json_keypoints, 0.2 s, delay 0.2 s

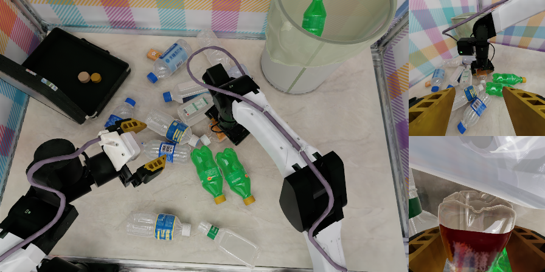R 419 -59 19, 6 0 -100, -69 -72 -4, 74. L 304 111 222, 59 -73 -34, -79 -60 -8, 74. Camera 157 -6 753, 30 1 -95, 5 -100 0
{"right": {"points": [412.1, -58.9, 138.7, 451.3, -25.6, 20.6, 386.6, -93.2, 17.2]}, "left": {"points": [232.8, 199.3, 262.0, 266.4, 83.0, 217.9, 341.1, 139.8, 225.6]}}

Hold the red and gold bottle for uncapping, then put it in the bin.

{"right": {"points": [418.9, -61.7, 132.7, 452.2, -28.6, 16.0, 400.9, -82.9, 10.1]}, "left": {"points": [232.7, 199.4, 261.8, 265.9, 82.6, 217.7, 341.6, 140.2, 225.4]}}
